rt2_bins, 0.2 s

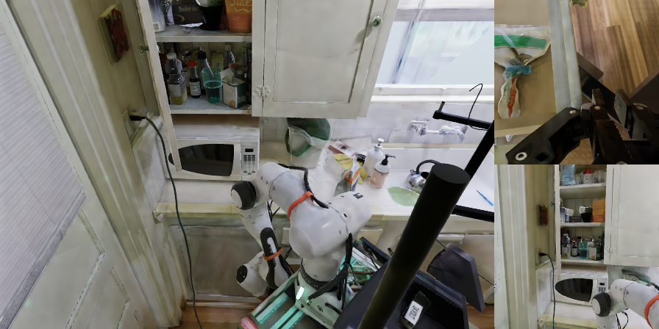R 124 -58 -403, -41 -46 -79, -67 74 -8, 19. Camera -235 494 940, 60 -51 -62, -65 -76 0

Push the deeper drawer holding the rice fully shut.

0 146 110 127 121 108 146 198
